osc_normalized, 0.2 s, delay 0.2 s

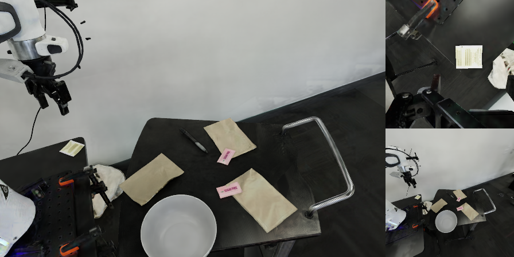R 174 236 165, -9 -12 -99, -67 75 -3, 83. Camera 361 -481 632, 22 69 -69, 93 -37 -7

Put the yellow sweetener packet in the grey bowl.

[-0.001, 0.002, -0.076, 0.000, 0.000, 0.000, -0.88]
